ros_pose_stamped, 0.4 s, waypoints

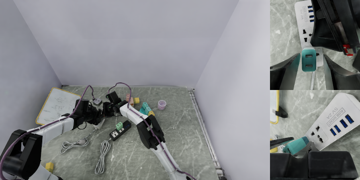R 419 167 47, 16 76 -63, 35 -64 -68, 0. L 393 185 75, 61 -31 -73, -43 -90 2, 48. Camera -61 -64 864, 67 0 -74, 1 -100 1
right_pose: {position: {x: 0.4193, y: 0.1665, z: 0.0473}, orientation: {x: -0.895, y: -0.128, z: -0.144, w: 0.402}}
right_gripper: {position: 0.0000}
left_pose: {position: {x: 0.3930, y: 0.1847, z: 0.0751}, orientation: {x: 0.906, y: -0.203, z: 0.359, w: 0.091}}
left_gripper: {position: 0.0484}

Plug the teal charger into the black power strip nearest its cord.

right_pose: {position: {x: 0.4172, y: 0.1595, z: 0.0170}, orientation: {x: -0.904, y: -0.122, z: -0.136, w: 0.387}}
left_pose: {position: {x: 0.3952, y: 0.1880, z: 0.0632}, orientation: {x: 0.905, y: -0.197, z: 0.368, w: 0.082}}
left_gripper: {position: 0.0483}
